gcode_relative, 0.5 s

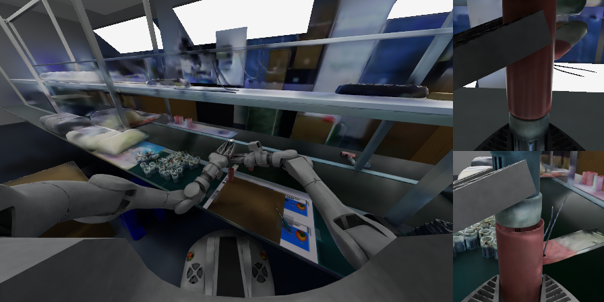R 429 -24 152, 57 75 -34, 80 -60 0, 37. L 425 -16 251, 80 -50 34, 53 85 0, 30. Base. Camera -238 22 584, 87 -2 -50, -1 -100 1

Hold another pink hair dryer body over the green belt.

T1 G91 G1 X-0.2 Y0.1 Z-0.6 A0.0 B0.0 C0.0 S0.0
T2 G91 G1 X0.9 Y0.4 Z-18.2 A0.0 B-0.2 C0.0 S0.0
